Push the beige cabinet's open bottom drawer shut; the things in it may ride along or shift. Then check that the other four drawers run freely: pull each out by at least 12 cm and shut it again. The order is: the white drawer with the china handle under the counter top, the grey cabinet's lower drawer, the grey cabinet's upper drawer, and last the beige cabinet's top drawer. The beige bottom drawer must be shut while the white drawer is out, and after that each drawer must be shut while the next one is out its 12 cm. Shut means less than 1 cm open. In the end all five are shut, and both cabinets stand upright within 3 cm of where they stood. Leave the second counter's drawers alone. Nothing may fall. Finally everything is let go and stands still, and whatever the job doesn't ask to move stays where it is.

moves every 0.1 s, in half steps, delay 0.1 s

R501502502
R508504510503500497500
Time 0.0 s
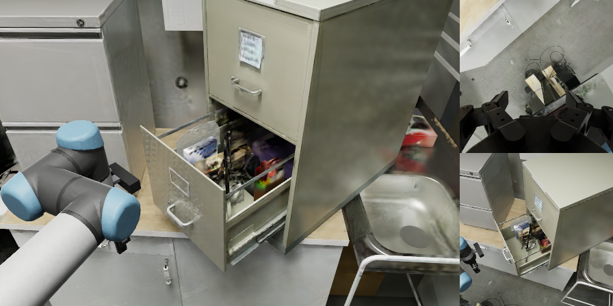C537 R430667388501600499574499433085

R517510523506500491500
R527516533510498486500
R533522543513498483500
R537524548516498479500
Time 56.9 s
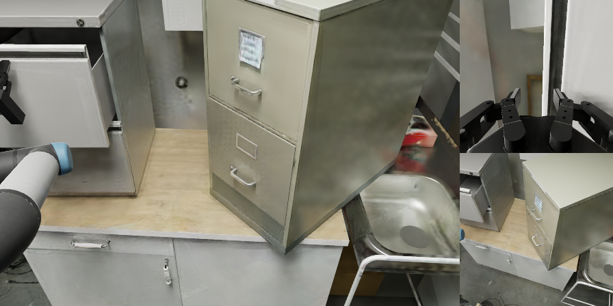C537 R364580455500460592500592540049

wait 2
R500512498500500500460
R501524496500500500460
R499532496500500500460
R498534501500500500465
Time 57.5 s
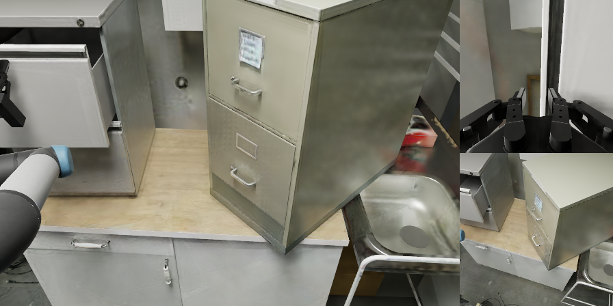C537 R364582454500459591500591541020

R499536506500500500479
R500538508500500500491
R500536506
R500528516
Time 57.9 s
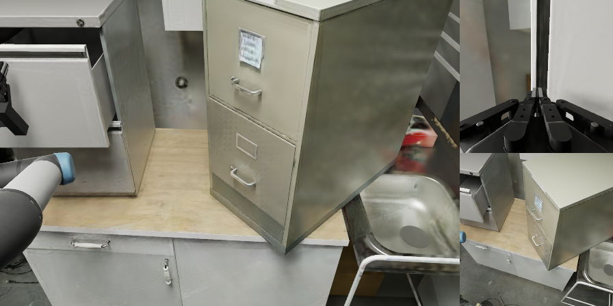C537 R364588455500459591500591541001

R500522527
R499518537
R500512527
R501506521
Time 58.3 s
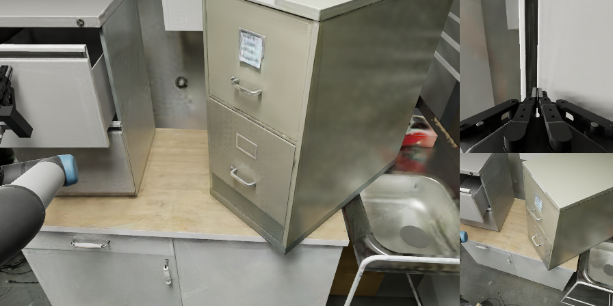C537 R364591459500459591500591541001

R502504517
R501504521
R500504523
R501502527
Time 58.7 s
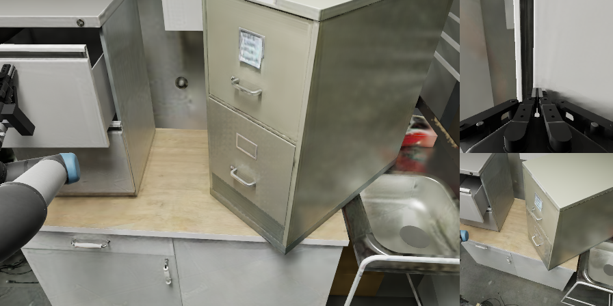C537 R364591461500459591500591541001

R501504529
R502504533
R501504537
R501504539
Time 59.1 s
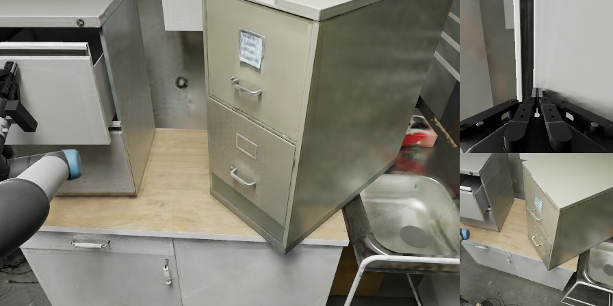C537 R364591466499459591500591541001

R501504539
R502504540
R501504535
R501504535
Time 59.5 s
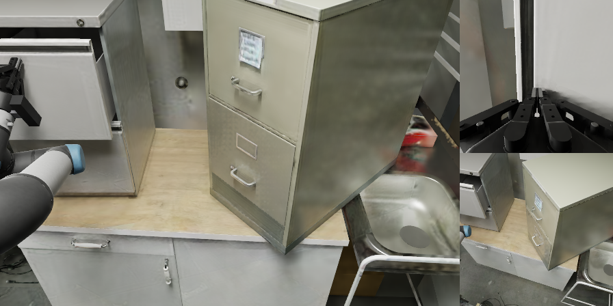C537 R363591471499459591500591541001

R501504535
R501506539
R501506539
R502506540
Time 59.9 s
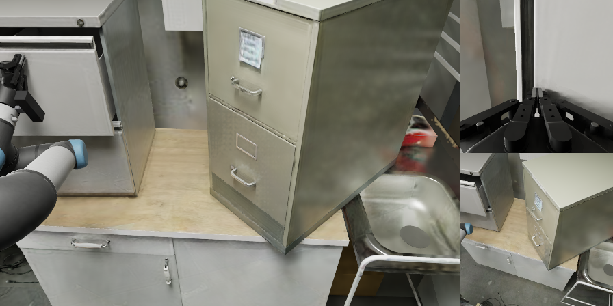C537 R363591477500459591500591541001

R501506535
R501506535
R501506537
R502506540
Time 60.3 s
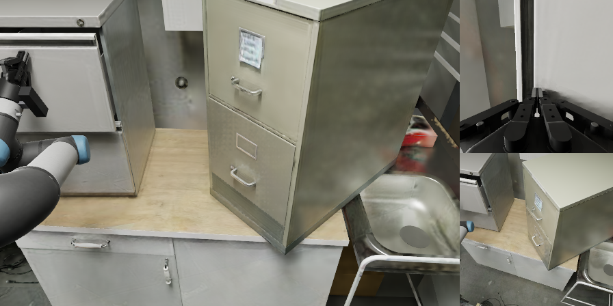C537 R363591482500459591500591541001

R502506540
R502506540
R501506535
R502506533
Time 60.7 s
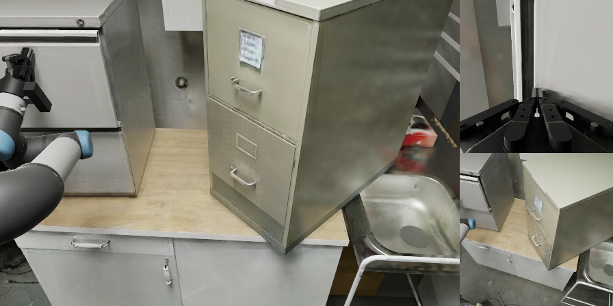C537 R363591488500459591500591541001

R502506532
R501506529
R502506523
R501506519
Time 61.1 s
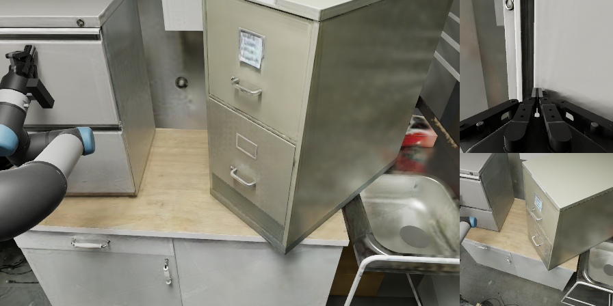C537 R363591492499459591500591541001

R502506517
R502506515
R503506513
R503506511
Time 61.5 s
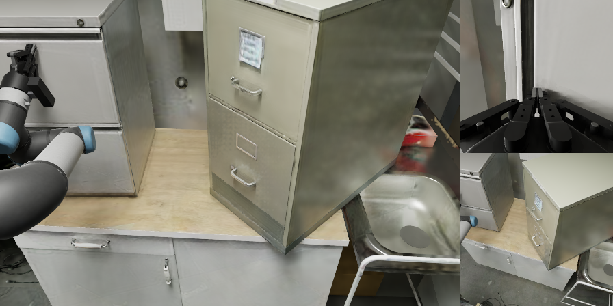C537 R363591493499459591500591541001

R503506511
R502506509
R502506507
R502494490498500500514
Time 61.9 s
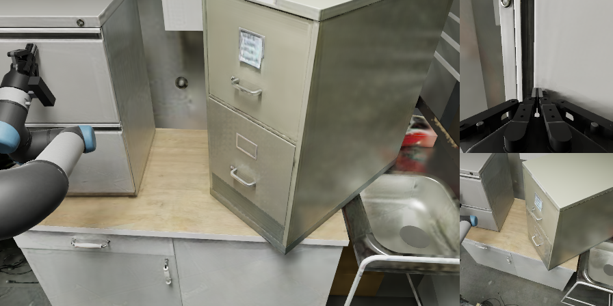C537 R363591494499459591500591541001

R504482474498500500508
R503464447500500500522
R502454433500500500512
R499454436500500500514
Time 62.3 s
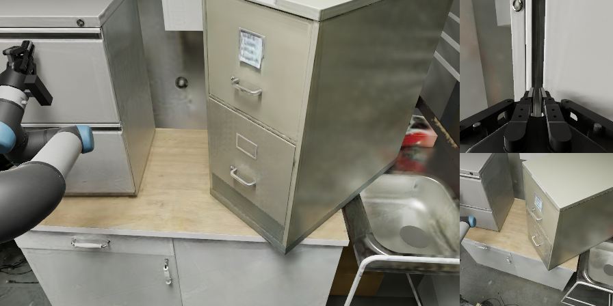C537 R364586486499459591500591541020

R501460447
R499478471
R500490485
hold
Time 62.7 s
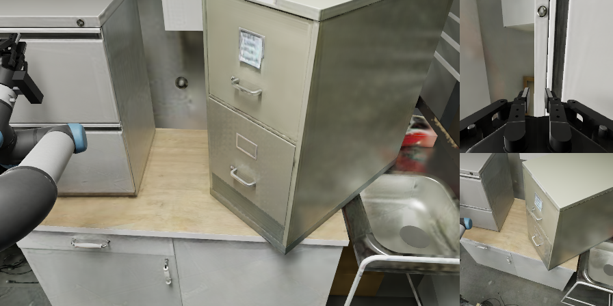C537 R364581480499460591500591540024

hold
R521502505498502500500
R583512521494514500500
R674526539485528502500
R761540543478544505500
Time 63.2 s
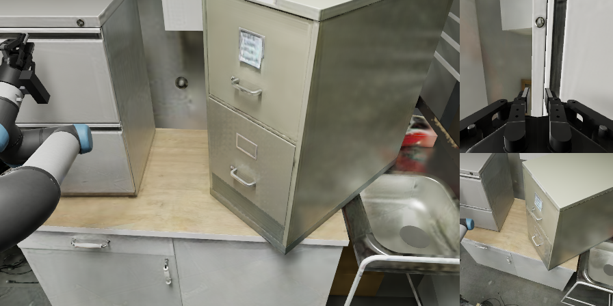C537 R383584484510465593504594535024

R827552526473554508500
R723534508484538506500
R741540484482540508500
R777552456479548509500
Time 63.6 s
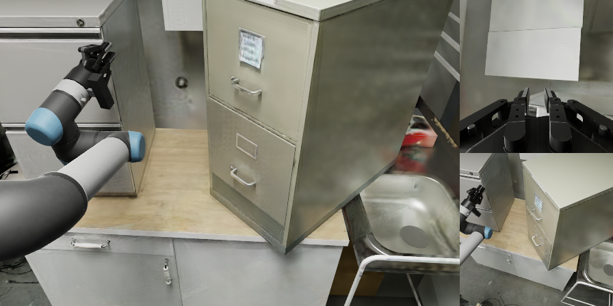C537 R422591487532476592507597523024

R744546456482542508500
R725544434484540508500
R728550413483542512500
R699542420487538511500
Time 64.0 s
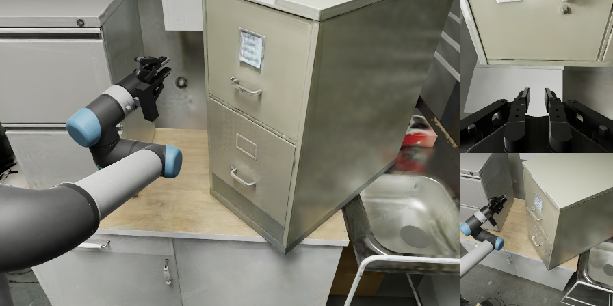C537 R476602472562492578505600506024

R656536419489532510500
R629532423492528508500
R627532422490528508500
R554514464497512503500
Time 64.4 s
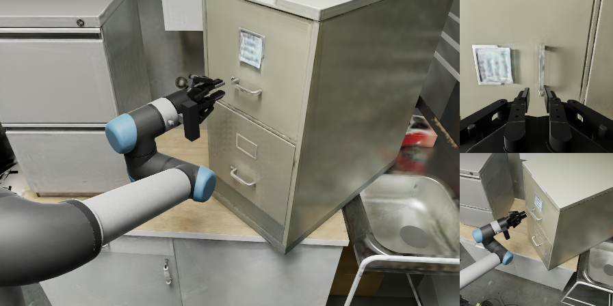C537 R497607460574499567500600500024

R515504489
hold
hold
hold
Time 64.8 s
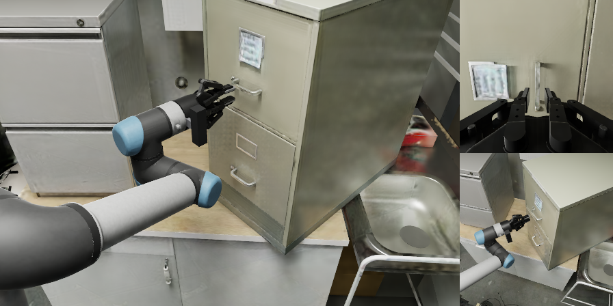C537 R499608459575500567500600500024

R507500504
R512500511
R515500514
R515502514
R513502514
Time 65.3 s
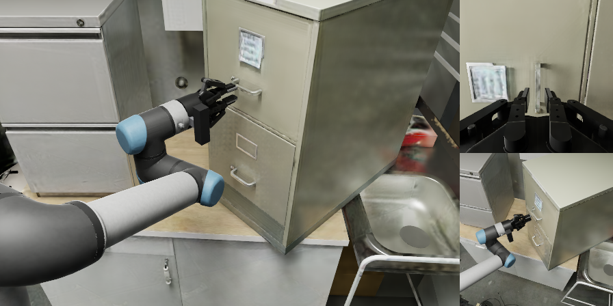C537 R501607461575500567500600500024

R511502513
R510502511
R510502511
R510502511
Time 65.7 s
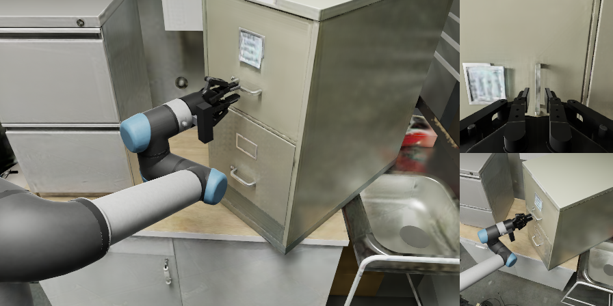C537 R503608462575500567500600500024

R510502511
R510502509
R508502508
R508502508
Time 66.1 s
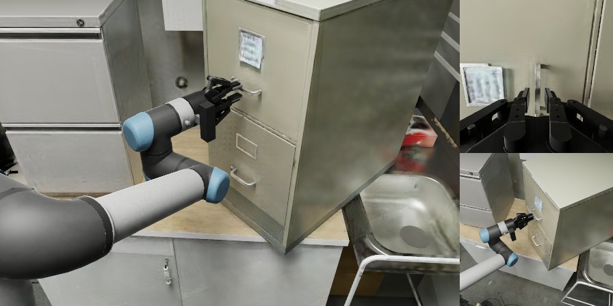C537 R504608463575500567500600500024

R507502506
R507502506
R505502505
R506502508
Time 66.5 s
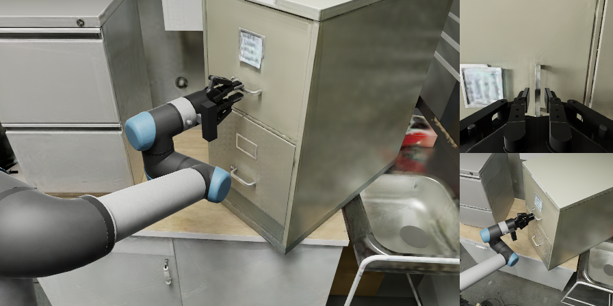C537 R505608464575500567500600500024

R506502508
R506502508
R506502508
R506502508
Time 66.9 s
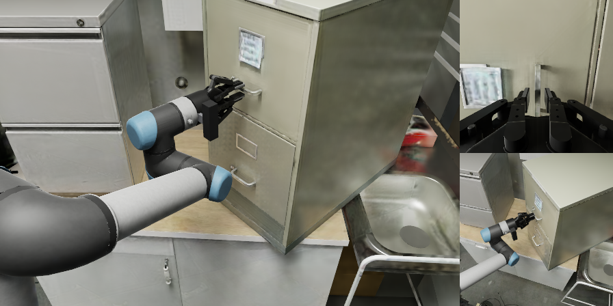C537 R505608465575500567500600500024

R507502506
R507502506
R507502506
R504502507
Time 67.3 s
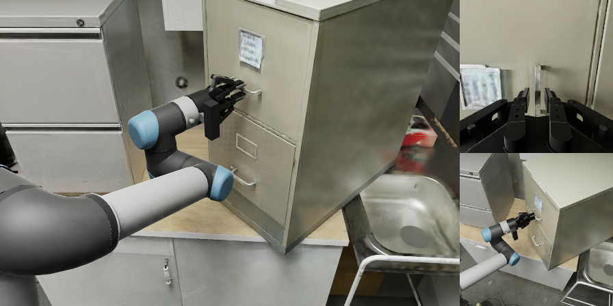C537 R506608465575500567500600500024

R503502505
R503502505
R503502503
R501502502
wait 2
R500500502500500500495
R500500500500500500495
R500500500500500500489
